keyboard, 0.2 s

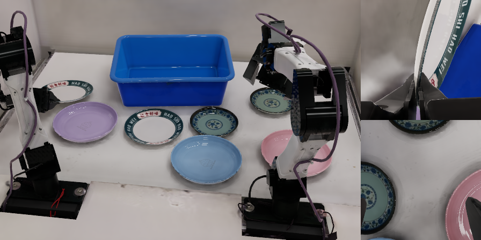R 255 715 1101, 21 68 71, 86 21 -46, 94. L -407 853 1227, 19 58 79, 12 -81 57, 4. Camera 891, 0 60 80, 100 0 0

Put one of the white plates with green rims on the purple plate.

L> f1 x4
